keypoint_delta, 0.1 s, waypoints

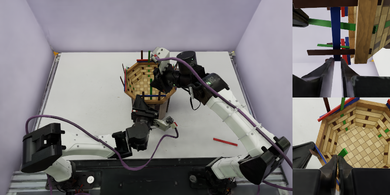R 29 604 461, -76 46 46, 52 0 86, 0. L -21 661 425, 18 0 98, -4 100 0, 10. Camera 927, 1 84 55, 100 -1 0

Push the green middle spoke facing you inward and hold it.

R500499501500502498500502498 L500502500499492500499512500
